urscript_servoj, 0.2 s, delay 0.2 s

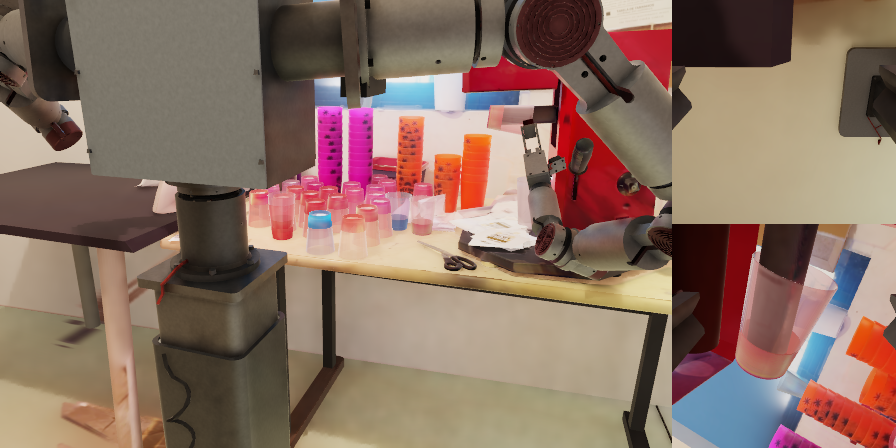R joints 97 -48 -117 -77 71 -47 49, 533 -439 285, 93 12 35, 37 -25 -89, 81. L joints 36 47 -64 -114 -80 130 -69, 308 471 184, -3 1 -100, 0 -100 -1, 82. Camera -682 -428 456, 89 33 -30, 34 -94 -1
servoj([1.6875, -0.8419, -2.0457, -1.3458, 1.2462, -0.8245, 0.8588]) # right
rq_move(5) # right
servoj([0.6283, 0.8255, -1.1239, -1.9839, -1.4046, 2.2755, -1.2118]) # left
rq_move(2) # left

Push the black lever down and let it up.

servoj([1.2658, -0.8625, -1.8776, -1.5307, 1.1522, -0.9630, 0.4742]) # right
rq_move(0) # right
